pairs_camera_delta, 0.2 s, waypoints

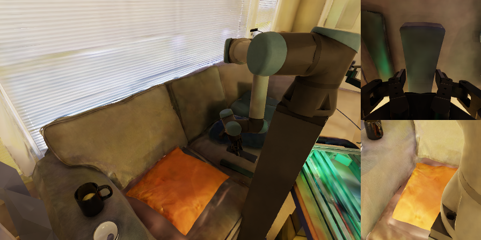R 384 203 1196, 39 85 36, 57 -53 62, 49. Camera 907, 0 -84 -55

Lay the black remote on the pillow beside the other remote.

position x=+1 y=+3 z=-1 rotation rx=-0.5 ry=+0.7 rz=+0.2 grip=-40
